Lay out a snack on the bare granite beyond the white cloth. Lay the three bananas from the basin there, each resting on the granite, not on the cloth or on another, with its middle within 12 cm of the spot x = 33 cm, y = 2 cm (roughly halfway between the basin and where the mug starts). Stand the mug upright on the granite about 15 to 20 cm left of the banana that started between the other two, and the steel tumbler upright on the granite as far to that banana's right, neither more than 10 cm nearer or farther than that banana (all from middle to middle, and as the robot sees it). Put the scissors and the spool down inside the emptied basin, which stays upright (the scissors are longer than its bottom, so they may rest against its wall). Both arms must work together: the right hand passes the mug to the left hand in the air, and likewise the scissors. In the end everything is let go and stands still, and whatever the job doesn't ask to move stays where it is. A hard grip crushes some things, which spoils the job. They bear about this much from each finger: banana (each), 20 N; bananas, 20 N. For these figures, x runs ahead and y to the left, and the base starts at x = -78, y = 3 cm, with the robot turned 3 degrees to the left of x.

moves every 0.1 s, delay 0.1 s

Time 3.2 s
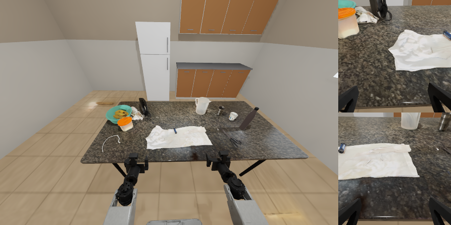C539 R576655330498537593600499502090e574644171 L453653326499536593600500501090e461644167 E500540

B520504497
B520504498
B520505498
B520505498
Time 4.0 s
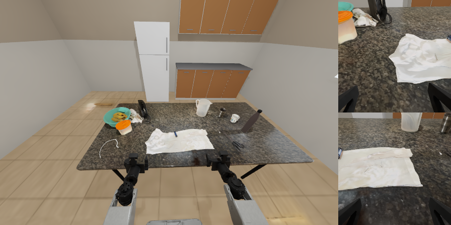C540 R577658329498537593600499503090e575647170 L454656325499536593600500501090e462647166 E500540

B520504497
B520505498
B520505498
B520505498
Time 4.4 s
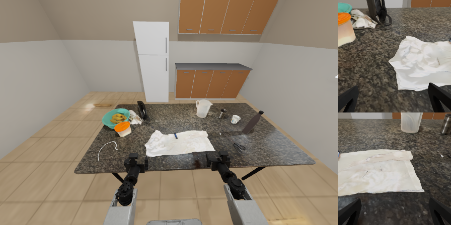C539 R578657331498537593600499503090e576646172 L455655327499536593600500501090e463645168 E500540

B520505498
B520505498
B520505498
B520504498
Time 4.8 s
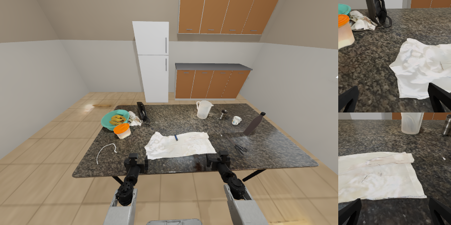C540 R580657328498537593600499503090e579646170 L457656324499536593600500501090e466646165 E500540

B520504498
B519504498
B519505498
B519505497
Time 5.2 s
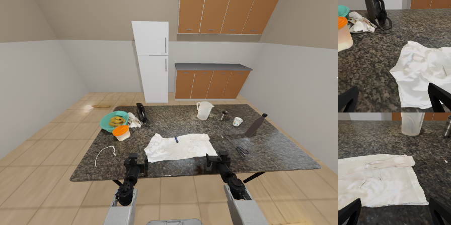C539 R579653335499537593600499501090e575642176 L456652333501536593600500499090e462642173 E500540

B520505497
B520505498
B520505498
B520505498
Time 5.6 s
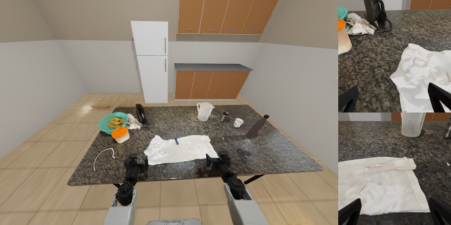C540 R579652329498537593600499502090e577640170 L456650325499536593600500500090e464640166 E500540

B520504498
B520504498
B520504498
B520505497
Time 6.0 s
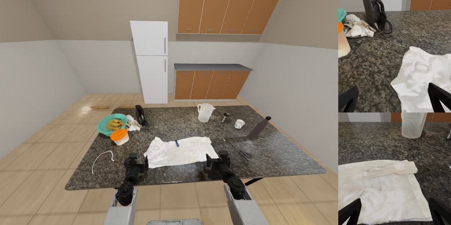C540 R578658332498537593600499503090e576647173 L455656327499536593600500501090e463646168 E500540

B520505497
B520505497
B520505498
B520505498
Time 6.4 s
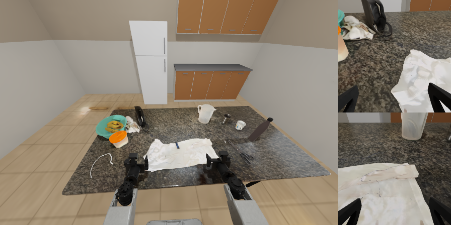C539 R578656330498537593600499503090e577645171 L455655325499536593600500501090e464645166 E500540

B520505498
B520504498
B520504498
B520504498
